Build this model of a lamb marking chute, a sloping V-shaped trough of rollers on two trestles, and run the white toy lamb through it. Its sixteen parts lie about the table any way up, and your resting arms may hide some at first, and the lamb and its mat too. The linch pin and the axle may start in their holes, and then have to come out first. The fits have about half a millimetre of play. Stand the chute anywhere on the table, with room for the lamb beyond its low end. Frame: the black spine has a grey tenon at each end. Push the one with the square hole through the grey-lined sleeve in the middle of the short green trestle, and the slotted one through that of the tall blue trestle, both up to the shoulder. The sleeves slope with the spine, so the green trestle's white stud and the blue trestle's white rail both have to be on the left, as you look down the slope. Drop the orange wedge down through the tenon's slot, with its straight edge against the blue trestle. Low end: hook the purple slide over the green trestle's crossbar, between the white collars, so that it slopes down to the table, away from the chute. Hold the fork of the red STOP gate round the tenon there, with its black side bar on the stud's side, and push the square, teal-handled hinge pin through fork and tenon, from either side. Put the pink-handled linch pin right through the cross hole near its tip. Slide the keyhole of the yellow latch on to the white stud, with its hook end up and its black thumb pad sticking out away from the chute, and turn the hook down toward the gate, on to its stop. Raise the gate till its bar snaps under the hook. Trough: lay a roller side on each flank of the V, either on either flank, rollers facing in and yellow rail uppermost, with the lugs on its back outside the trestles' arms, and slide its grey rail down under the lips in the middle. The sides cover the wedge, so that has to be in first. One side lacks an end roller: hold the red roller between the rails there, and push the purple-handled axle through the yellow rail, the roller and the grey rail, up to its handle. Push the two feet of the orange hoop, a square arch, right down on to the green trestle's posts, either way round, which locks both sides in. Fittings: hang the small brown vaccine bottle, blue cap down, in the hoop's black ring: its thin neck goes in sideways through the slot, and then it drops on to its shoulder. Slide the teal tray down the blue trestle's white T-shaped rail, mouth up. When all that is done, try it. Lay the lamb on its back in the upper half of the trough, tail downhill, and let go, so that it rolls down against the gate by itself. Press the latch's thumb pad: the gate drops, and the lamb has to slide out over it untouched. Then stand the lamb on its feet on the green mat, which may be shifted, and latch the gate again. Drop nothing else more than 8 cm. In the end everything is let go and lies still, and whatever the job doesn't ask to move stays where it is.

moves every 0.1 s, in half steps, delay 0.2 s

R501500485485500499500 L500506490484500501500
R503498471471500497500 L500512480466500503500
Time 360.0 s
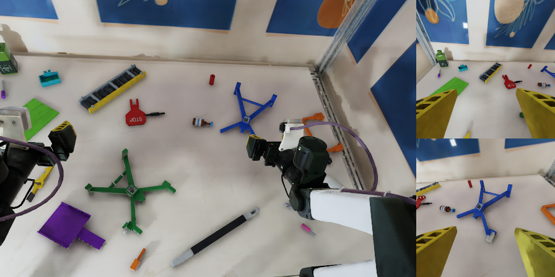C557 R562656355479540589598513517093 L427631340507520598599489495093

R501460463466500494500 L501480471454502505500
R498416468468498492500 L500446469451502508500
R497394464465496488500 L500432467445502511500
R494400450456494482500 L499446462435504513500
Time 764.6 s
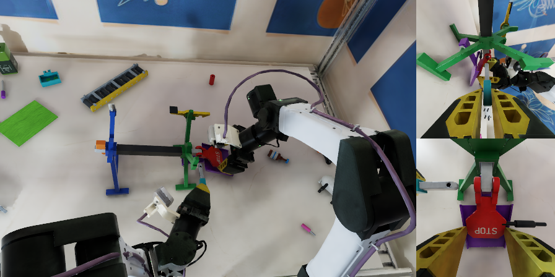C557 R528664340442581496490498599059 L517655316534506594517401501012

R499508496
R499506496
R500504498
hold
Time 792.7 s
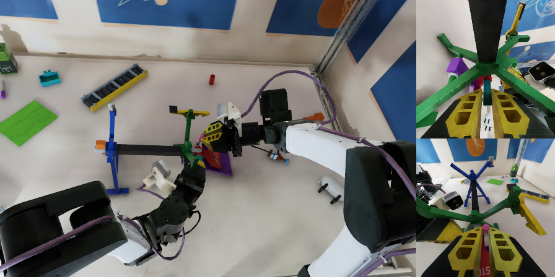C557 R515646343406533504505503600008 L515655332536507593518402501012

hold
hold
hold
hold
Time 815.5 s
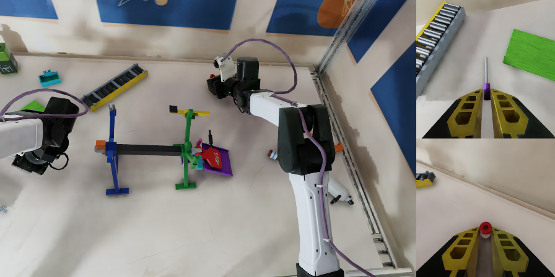C557 R525671420450549572582499557016 L404669333437576516522498598010

L497504486497496507491
L496502489497496507491
L496502489497496507491
L496500491497496507491
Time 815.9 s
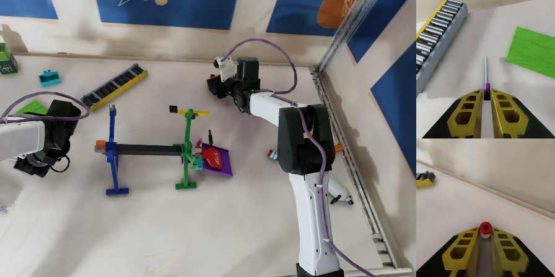C557 R525671420450549572582499557016 L404670332437576515521497598010

L496500491497498507491
L496500491497498507491
L496500491497498505491
L497502493
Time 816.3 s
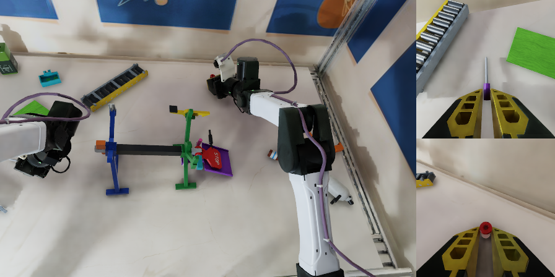C557 R525671420450549572582499557016 L404670332436575515520497598010

L497502494
L499500496
hold
hold
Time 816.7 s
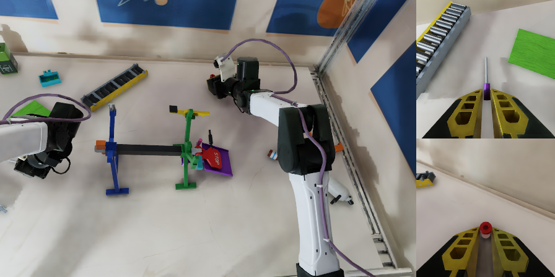C557 R525671420450549572582499557016 L404670331434574514519498598010

hold
hold
hold
L501502504
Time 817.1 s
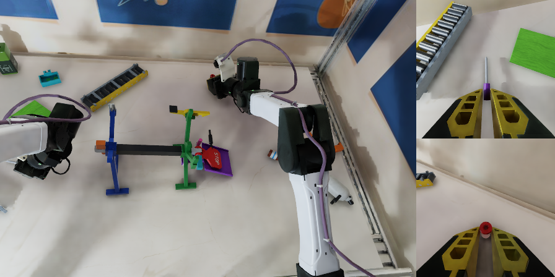C557 R525671420450549572582499557016 L404671331434574513519500598010

L499506506
L499510504
L498512502
L499508504
L499506504
L499506506
L499506506
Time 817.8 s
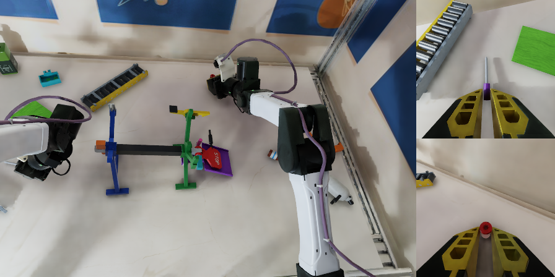C557 R525671420450549572582499557016 L404671331434574512519501598010

L499506506
L499506506
L499504504
L499502504
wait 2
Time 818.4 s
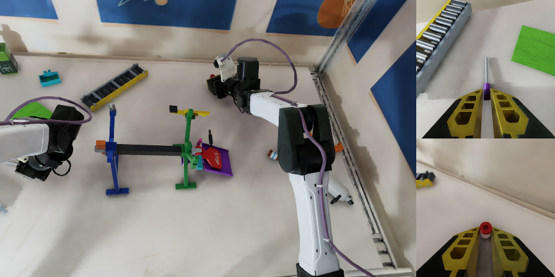C557 R525671420450549572582499557016 L404672331434574514519499598010

L500500500498502500518
L500500500498502500518
L500500498498502500514
hold
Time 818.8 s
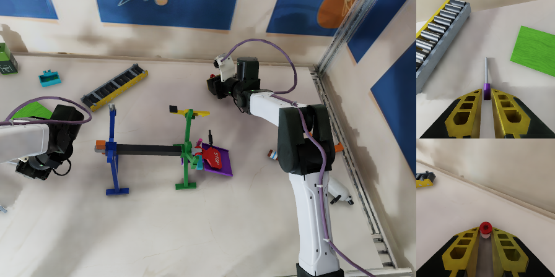C557 R525671420450549572582499557016 L404672331434574514519498598027

hold
hold
hold
hold
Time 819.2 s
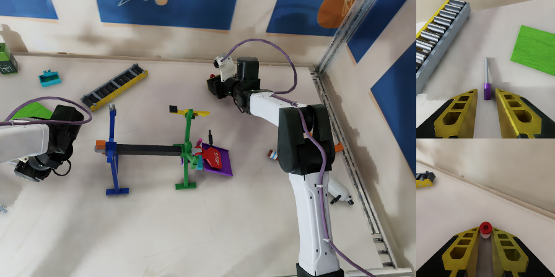C557 R525671420450549572582499557016 L404672331434574514520499598027

hold
hold
R500488492495500497490 L513484491496502499540
R499478486491498494490 L525470483492504500540
R499446474488496490490 L513446471493512497531
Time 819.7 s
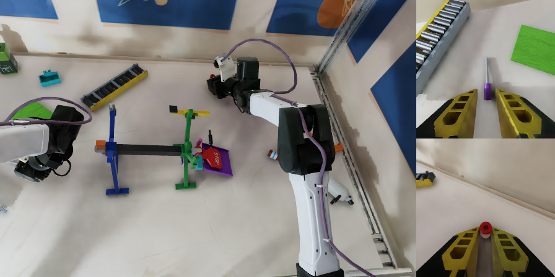C557 R525671420450549572582499557016 L404672331434574514520499598047

R494414460487492484490 L500422467497520493512
R489368455491490483490 L482416469502520491506
R479324457501488484490 L474432468502518491500
R477324468508488486490 L473458475497522493500
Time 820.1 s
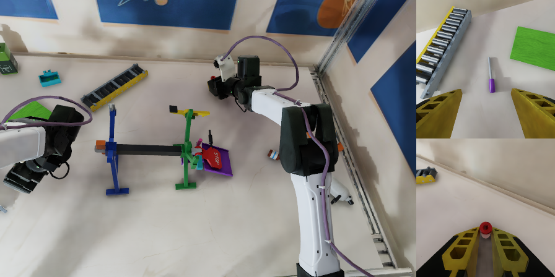C557 R526668415451557566581500559016 L404663328436574519528499596078

R481346473508490488490 L477472486497528493500
R487376464505488483490 L455470480504536497500
R491396451499486476490 L431464469513542502500
R480382428504478467490 L432474464515536505500
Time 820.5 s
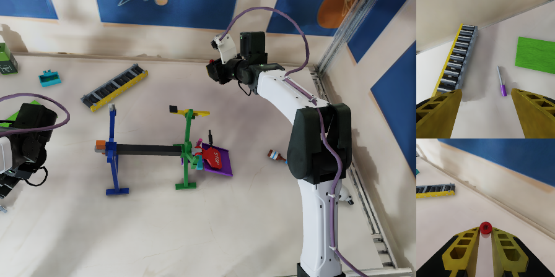C557 R522647413450556565577494564016 L398659321439576522537503593078

R467356413513470461490 L450482485520530506500
R451346395524460455490 L468490514522532508500
R445352386531454451490 L470494524524532508500
R444388376533450447490 L455514509518522507500
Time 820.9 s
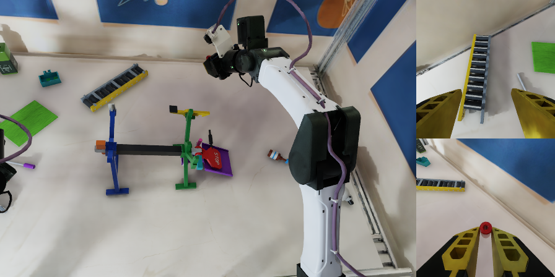C557 R517634403450563560565482574016 L387659310439574529547504588078

R445424372532448443490 L444534495513512504500
R448462366527450440490 L460522506513510502500
R451486361524450436490 L480502524515510501500
R455494360522450437490 L497484539516512501500
